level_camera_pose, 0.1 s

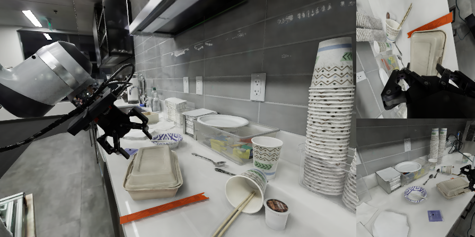R -120 203 500, 61 79 7, -78 62 -8, 88. Camera 314, -1 22 97, 100 3 0
R470551375561579507422562492088

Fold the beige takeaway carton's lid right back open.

R473556376561579506422562492088
